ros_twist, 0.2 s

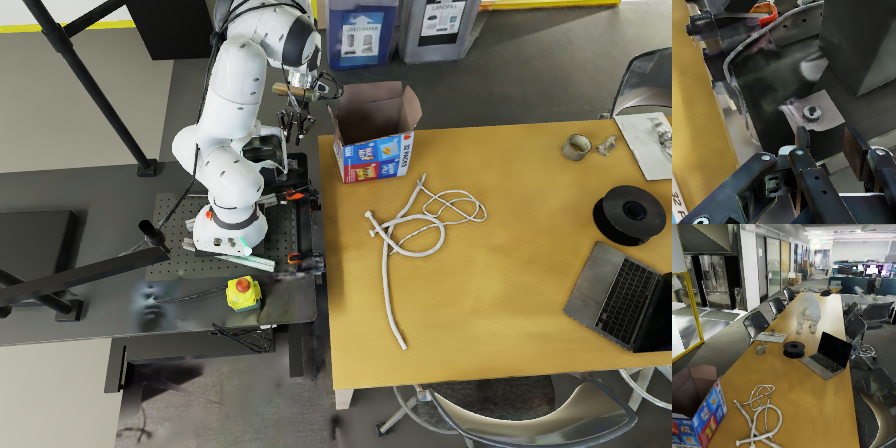R 147 320 150, -22 -68 -70, -94 35 -5, 32. Camera 259 -599 1319, 2 45 -89, 100 -4 -1

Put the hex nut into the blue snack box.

twist: {linear: {x: -0.007, y: -0.025, z: -0.017}, angular: {x: 0.00, y: 0.00, z: 0.00}}
gripper: {position: 0.032}
